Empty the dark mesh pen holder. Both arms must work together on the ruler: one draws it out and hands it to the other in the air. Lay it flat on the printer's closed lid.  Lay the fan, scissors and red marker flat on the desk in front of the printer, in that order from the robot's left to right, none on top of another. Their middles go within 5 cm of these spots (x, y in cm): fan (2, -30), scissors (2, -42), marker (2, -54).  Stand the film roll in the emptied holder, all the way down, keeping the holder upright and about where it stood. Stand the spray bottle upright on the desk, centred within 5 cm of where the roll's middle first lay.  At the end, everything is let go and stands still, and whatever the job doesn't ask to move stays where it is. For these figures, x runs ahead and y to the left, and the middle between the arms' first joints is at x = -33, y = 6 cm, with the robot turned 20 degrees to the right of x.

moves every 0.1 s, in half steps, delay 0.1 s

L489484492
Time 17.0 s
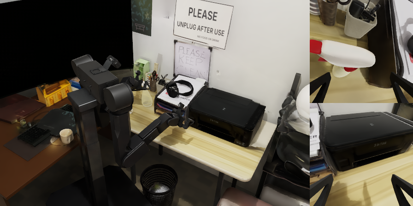C535 R550770603577535554558498418099e462782526 L480774695563564544576460449099e402784627

R498502503 L476468482
R498502503 L465422487513496499500e477500535
L461394489525496503500e476498559
R498502503 L482378521545502506500
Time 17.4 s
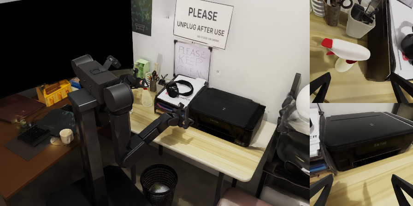C535 R550770603577535554558498418099e462782526 L476765692561564547578463449099e402784630

L506376552553500502500
L531406590545498503500
L539442613532498504500
L542478628524498508500
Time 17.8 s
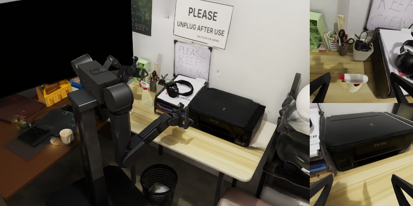C535 R550770603577535554558498418099e462782526 L477744703560547565578483440099e404781648

L540488634521496508500
L539494633518494509500
L540492634517496507500
L543498634515496506500
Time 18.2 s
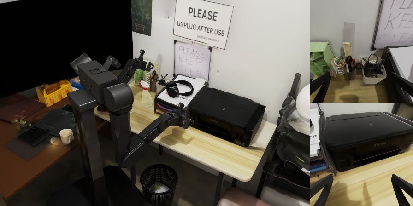C535 R550770603577535554558498418099e462782526 L485739724558537572579496439099e407775664

L543504638515494506500
L547528622507496508487
L547544609501496506487
L536548576496498505488
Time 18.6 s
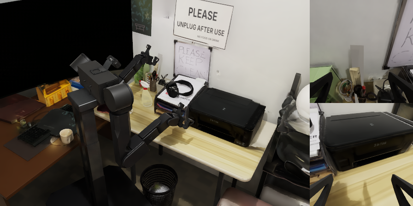C535 R550770603577535554558498418099e462782526 L497737751556527578580506440089e413765678

L524544552494498505500
L507524528
L502510514
L498500506
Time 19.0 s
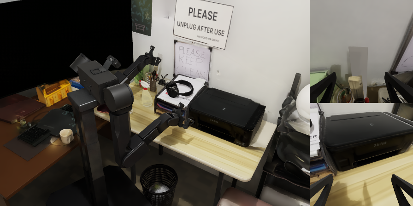C535 R550770603577535554558498418099e462782526 L501743759555530578580507441081e416761681

L498498506
L498498506
L498498506
L499498504
hold
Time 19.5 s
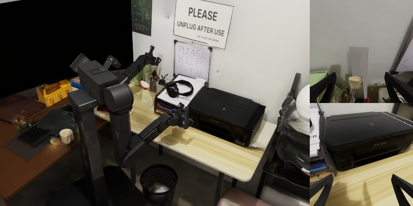C535 R550770603577535554558498418099e462782526 L501743760555530578580507441081e416761681

hold
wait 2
L508504513498498499495
L515510526498496499495
L526516539498496499487
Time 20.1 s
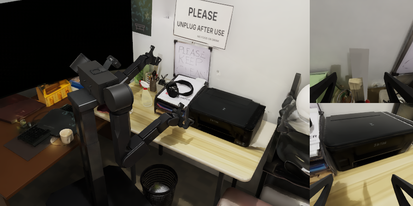C535 R550770603577535554558498418099e462782526 L502743761555529578581507441077e417760682

L532526544497496500490
L530530534496498502490
L527528525
L516522509496500502491
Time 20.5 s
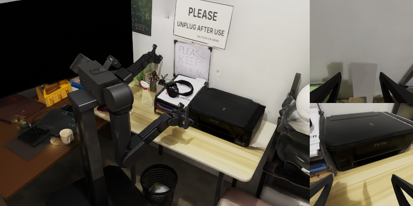C535 R550770603577535554558498418099e462782526 L506745770553528580582506444062e422754686

L510516497496500502493
L507508490499502502488
L507506490500502500492
L507504488500502500486
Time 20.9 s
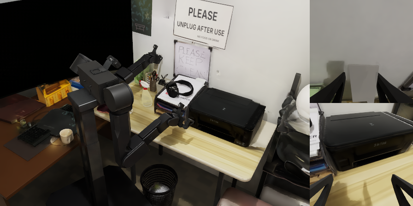C535 R550770603577535554558498418099e462782526 L506746772552529580582506444047e423753686

L507506488497502500491
L503504492500500500460
L503502492500500500461
L503504492500502500462
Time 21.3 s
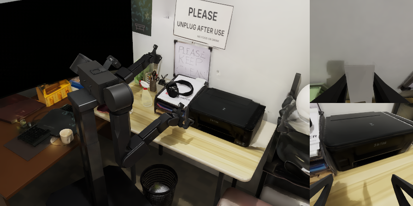C535 R550770603577535554558498418099e462782526 L506746772552529580583506444039e423753686

L502502494500500500462
L501506496
L501504496
L501506496
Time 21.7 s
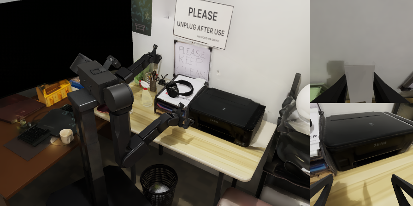C535 R550770603577535554558498418099e462782526 L506746772552529580583506444039e423753686

L502504497
L502504497
L504502498
L504502498
L502502497
L504502498
L504502498
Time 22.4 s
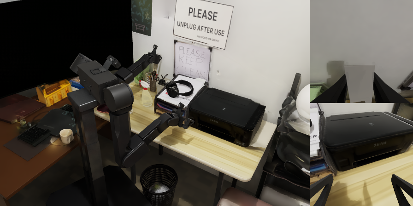C535 R550770603577535554558498418099e462782526 L506746771552529580583506444039e423753686

hold
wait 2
R497494500500496500500 L500478500504500498490
R496490502503492500500 L500454500506500495490
R494478505506486499500 L507418508506500495490
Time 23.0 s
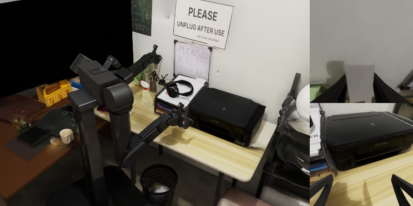C535 R549770604575535555559499420099e462782526 L507746771552529580583506444039e424753686

R496468499504482498500 L514388515506500495490
R497454498505478494500 L516350522510500493490
R494440501506474492500 L512340521513500492490
R489440505508472493493 L501342516516498492490
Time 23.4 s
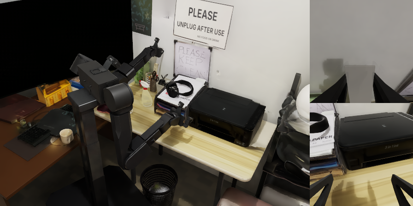C535 R546767607565535568571504430099e466781521 L511729771554528580582504443039e428747690

R490440503509472492493 L497346510516498492490
R488444506508470493494 L497338508517498490490
R488446506508472493500 L493334510518498489490
R487448508508472493500 L490334510518498489490
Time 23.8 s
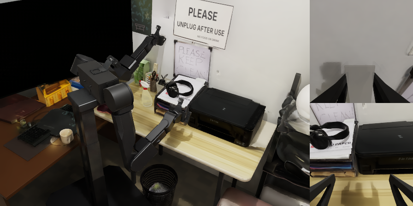C535 R543758609548529583585507448091e475777514 L514703771556519581582505442039e434736694

R484456508506470495500 L487340511517496490490
R486460509506470495495 L477350491517504487490
R488468509505472496495 L469364472513512485490
R483474513506472499500 L441412435509528482490
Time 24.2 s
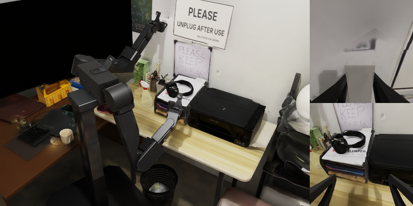C535 R538749612529522593595507469087e484772510 L515676767560508579579505439039e438726697

R481474516504470498500 L424446407507540480490
R481476516504470498500 L402474401508538479490
R481476516504470498500 L406492398504538481490
R478480516506472499500 L413488392505540479490
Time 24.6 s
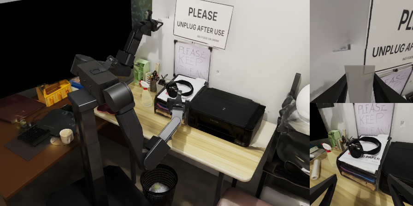C535 R533743615507516598599508491085e492768510 L507670746583501555555496417039e431735696

R477478518506472499500 L416482388508542479490
R476480519506470499495 L423496392507540480490
R476480519504470498495 L433508391504542481490
R476484519504470498500 L449518388503544482490
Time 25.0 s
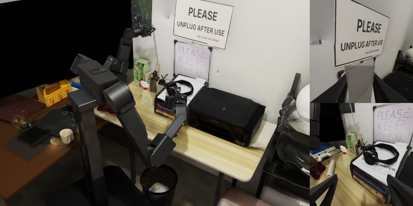C535 R527738619488511599599507512083e499765511 L497670724596489526526491404039e425746691

R473486520504470498500 L458522392503542482490
R473488523504472501500 L473530385501546481490
R471488523506470499500 L481536384500546483490
R468490526506470499500 L487542386499548484490
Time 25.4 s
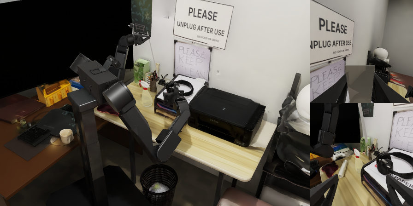C535 R519734624463506593593504536080e508761517 L489676696596476486484491402039e419759682

R469490529504470501500 L493542385500548483490
R465490527506472502500 L499548387501548486490
R465490531506474502500 L501548384498552486490
R468492526505478504500 L504546396497546488490
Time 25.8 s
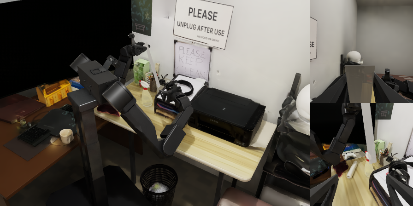C535 R513732628445503584584501555080e515757524 L487684672581465453448497414039e418768671

R475492524504482501500 L506546408497542490490
R481494516504486501500 L503534432498532493490
R485494514503490502500 L505526456498522496490
R491496508500494503500 L500510483500510497490
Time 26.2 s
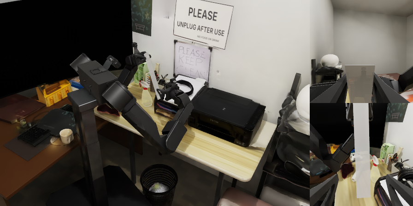C535 R509731631437501577577500563080e518756529 L488691655564460435428500430039e419772663

R494496505 L503506500
R495496504 L499502504
R496496502 L499502504
R495496504 L499502504
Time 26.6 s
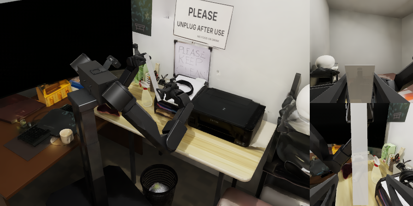C535 R508731631435501576576500565080e518755530 L488692652560458432425501434039e419772662

R495496504 L499502504
R496496502 L499502504
R496498502 L499502504
L499502504
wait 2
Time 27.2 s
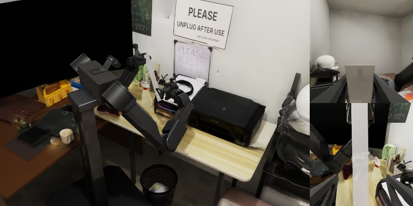C535 R508730632435500576576500565080e518755531 L488692652560458432425501434039e419772662

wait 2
R486500512500498500495
R472502524502496501495
R453500540502494501489
R446502550502494501491
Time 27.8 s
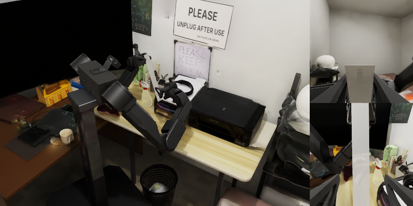C535 R505730634434499575575501566075e518756533 L488692652560458432425501434039e419772662

R452498539503494500490
R463496530501498498495
R482498511501500496490
R488494499502498497493
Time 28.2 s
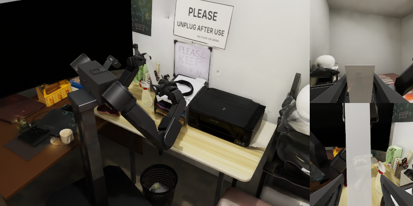C535 R498731643432498574574503568060e515760542 L488692652560458432425501434039e419772662

R494496495502500497488
R496496495502500497492
R496498495502500497486
R498498493501500498490
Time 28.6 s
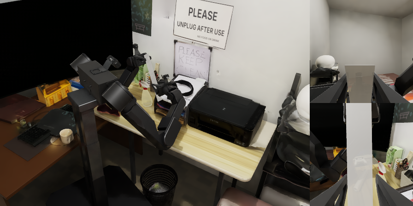C535 R497731643432498573573502568043e514760542 L488692653560458432425501434039e419772662

R498500496500500497460
R500498497500500497462
R501498496500502500463
R502498497501502498463
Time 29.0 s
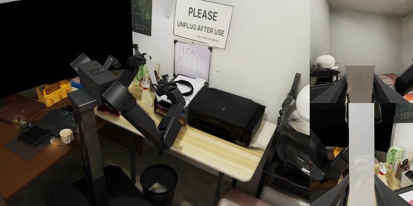C535 R497731643432499573573501568038e514760542 L488692653560458432425501434039e419772662

R501500496500500497463
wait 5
L500500500500500500530
L500500500500500500530
L500500500500500500526
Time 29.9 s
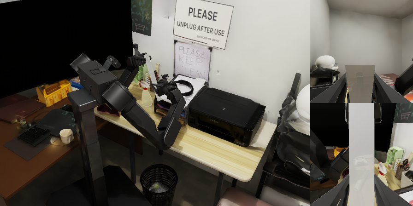C535 R496731643431499573573501569038e515760542 L488692653560458432425501434051e419772662

R504502501 L499502502500500500507
R521504485 L485510517
R537504470499504502490 L473520530
R580506462485520507490 L472544571499486512500
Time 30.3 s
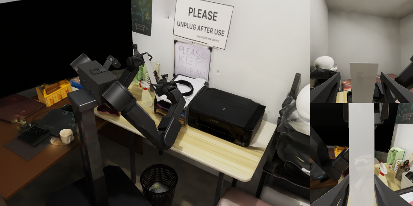C535 R496731641431499572572499569038e515759540 L486693653558457431424502435066e417773663

R608510461477534511490 L476558604496472522500
R615512465471542509490 L487562612496460529500
R605510473472544511490 L499558606498454533500
R592504476473542510490 L502550598497456530500
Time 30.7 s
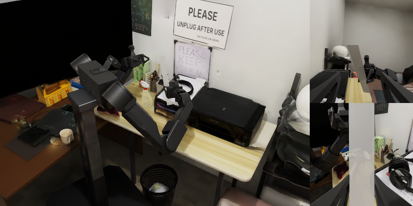C535 R518733635451509587587515547038e518754528 L483704671577467446440489421066e404774665

R595506475472542511490 L501548600497454530500
R596504474473542510490 L501548597497454530500
R598504475471542509490 L498546593497456530500
R594504480470542507490 L498542590499456529500
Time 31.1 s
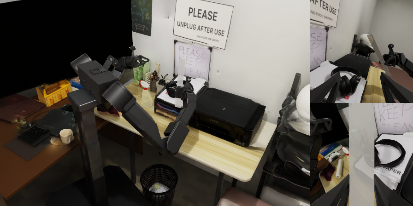C535 R538735631479526594594531513038e520751521 L486716691596488476474476407066e400775664

R593498484472544507490 L496538589500456530500
R587502490474542505490 L500536584499458529500
R582506493472542507490 L503530584500458527500
R576510501473542510490 L507522582500458527500
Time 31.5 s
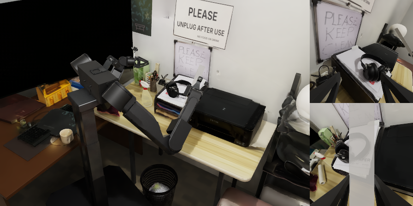C535 R558737628507547588590535474038e523746521 L486728710599513509512472405066e399775664

R569518511473540510490 L512518578501458526500
R565526520473540513490 L516520573501460526500
R561534528472540514490 L522528568497462528500
R560536529471540516490 L526530566494462528500
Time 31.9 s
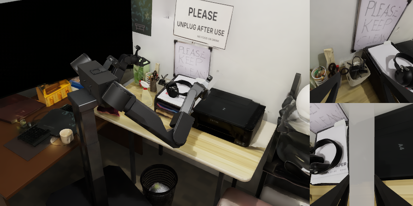C535 R574740627531565570574530439038e529741529 L485735729584534542550480416066e404773668

R559538531471542516490 L530528564494462525500
R559540531471542516490 L536540573495462526500
R555546533470542517490e528440593 L542552578494464528500
R559550528468544516490e525430598 L552566575492474521506
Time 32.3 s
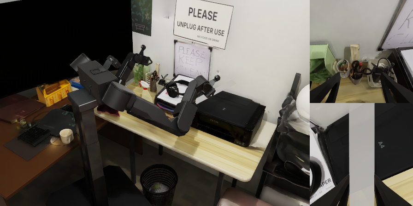C535 R586745630543579543548521415038e534734546 L486743745557550565578492437066e414768672

R562550521465544514490 L557570571495484514506
R553574519469540515490 L542564551495492511506
R544596518472536514490 L535550530494500505500
R525594503482524511490 L522520514
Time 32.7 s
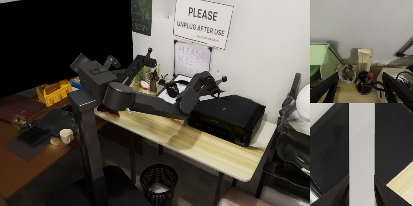C535 R598753635545588515521506403038e537722564 L493756758545557569585498447073e421763676

R506580492488512509490 L514500505
R499544492495504506490 L509488502
R495530494497504508490 L509486502
R494520498 L509486502
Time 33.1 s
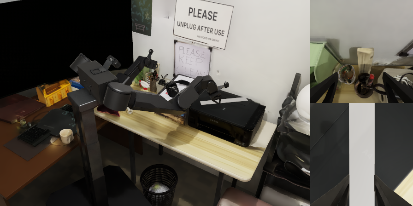C535 R601763635544590506514500401038e534721573 L494758759544558569585498447074e422763677

R493516502 L509486502
R492514504 L509488502
R491514506 L506494499
R491510506
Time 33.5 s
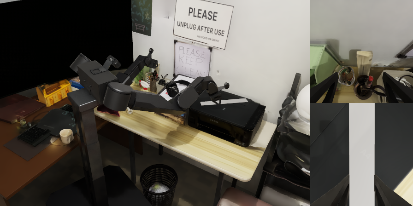C535 R601764634543590505513499401038e534721573 L495757760545557569585498447074e422762677

R494508505
R497506500
R498504499
hold
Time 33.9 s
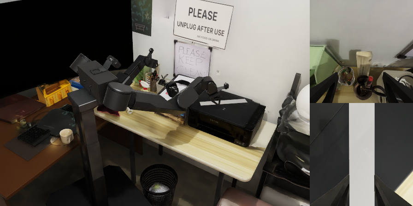C535 R600765635542590505513500401038e534722574 L495756760545557569585498447074e422762677

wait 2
R500514500 L511510508498500499495
R500526500 L521518518498498499495
R496538499 L531530528496498499488
R496540499 L534534535496500499491
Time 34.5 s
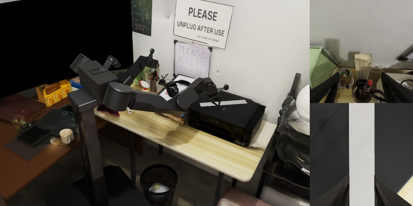C535 R600767635543590505513500401038e534723574 L498758762545556570585497447067e424760678

R498524499 L526536532497500500490
R500510500 L515532526496500502495
R502500501501500498522 L503522517496500502490
R502498501501498498522 L495506511497498500493
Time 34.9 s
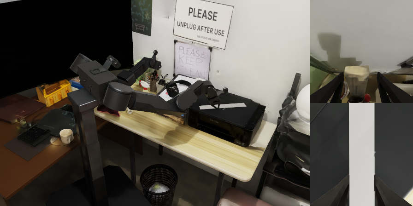C535 R600772635542591505513499401038e533725574 L504764767545557568585496447053e428756681

R499498502501498498520 L492496507501498498489
L492492507501498498492
L490492507501498498486
R502494501 L490492507501498498490
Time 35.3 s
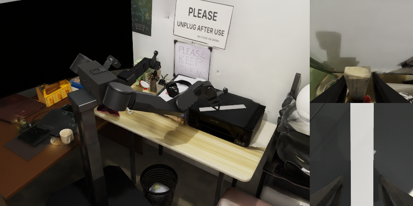C535 R600773635542591505513500401058e532725574 L504765767545557568585496447037e428756681

R503494500 L490494507500498500465
R504498498 L490494507501498498467
L490492507503500500469
L490494507501500498469
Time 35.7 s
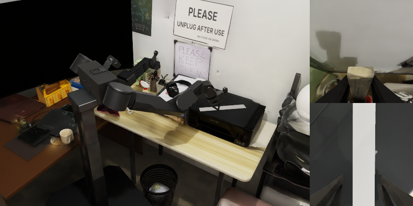C535 R599772635542590506514500401058e532725574 L504765767545558568585496447032e428756681

L494494505501498498469
L495500504
L496498502
L496500502
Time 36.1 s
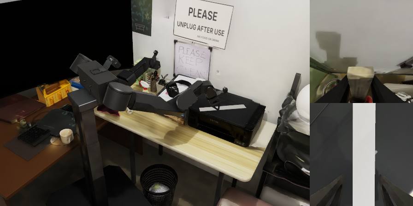C535 R599772635542590506514500401058e532725574 L504764767546557568585495447032e428756681

hold
hold
hold
hold
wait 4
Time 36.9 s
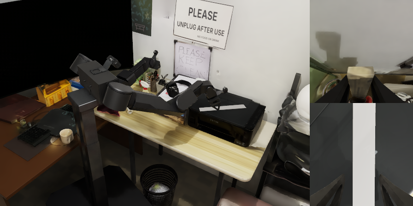C535 R600772635542590506514500401058e532725574 L504764767546557568585495447032e428756681

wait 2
R498482499 L502478501504500498490
R497466498 L502454501508500496490
R491428498504492495500 L507418515508500496490
R490398490509486492500 L513394527507500498490
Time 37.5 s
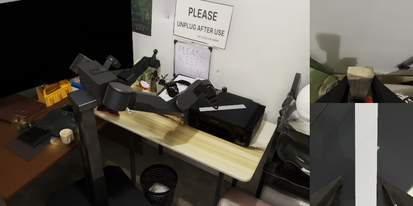C535 R597770636539592507514501401058e533725572 L504761767546556569585495447032e429755682

R479398485517474483500 L518364540507500498490
R458420489524464481500 L514348548508500496490
R438454494528458486500 L504352538512498494490
R432468495527458490500 L498362526515498493490
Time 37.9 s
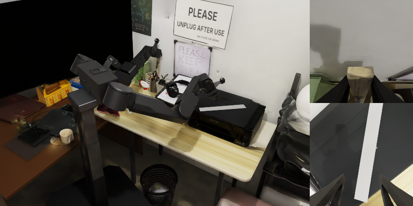C535 R591753634543586526533512406058e536727558 L507738772548553570584495446032e433745688

R439460492527462487500e494528411 L495358516519498491490
R441456489528462486500e491520414 L493342517521498488490
R442460485526462485505 L485334497522506484490
R437468484525464489505 L479342477520512483490
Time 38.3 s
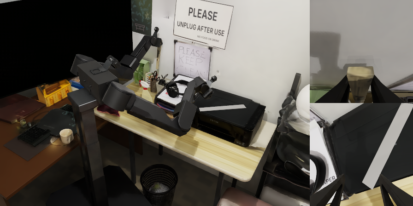C535 R581748635538577551556524421058e535733543 L508718774550546573584495446032e436737692

R436470485525464489500 L465396432515526479490
R438466487525464489500 L454442397511538478490
R439472485524464488500 L436480384511538478490
R439474485524464488500 L436498384507540480490
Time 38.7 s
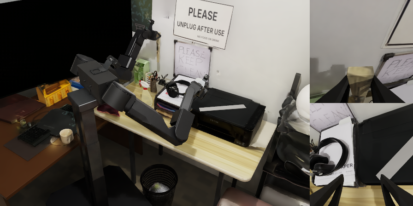C535 R566741634523560576580533449062e530740529 L504698756573531561566490426032e432742691

R437480484524464491500 L440486382508540479490
R439480485523466489500 L446480381508540479490
R438484487522466491500 L455488375507542480490
R433484490523464489500 L464496374506542482490e443546476
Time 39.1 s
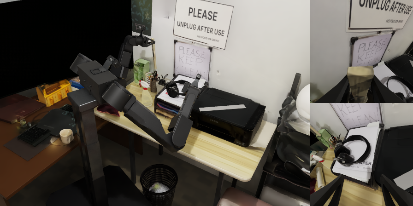C535 R552736633503543590592534480062e526743521 L495699731592519533536484408032e422756684

R434488491523466489500 L472500373506544482490e437540481
R434490491522466491500e483520490 L480508371509546484490
R434492491522466491500e484520498 L488506372507546483490
R434492499524466495500 L497506369506548482490e459522482
